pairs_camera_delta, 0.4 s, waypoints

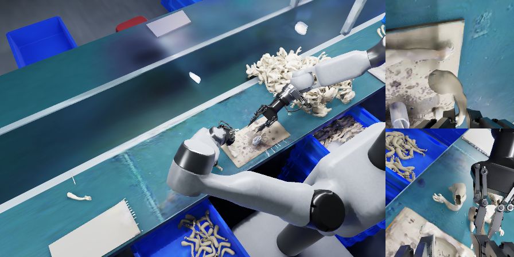R 260 3 1228, -70 70 15, -71 -69 -11, 40. L 183 16 1263, 45 -11 89, -56 -80 19, 12. Camera 1137, -2 -57 -82

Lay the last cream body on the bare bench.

R: position x=+38 y=-25 z=+1 rotation rx=-0.2 ry=-0.2 rz=-0.1 grip=+1 | L: position x=+37 y=-5 z=+32 rotation rx=-3.5 ry=+1.6 rz=-0.6 grip=-12
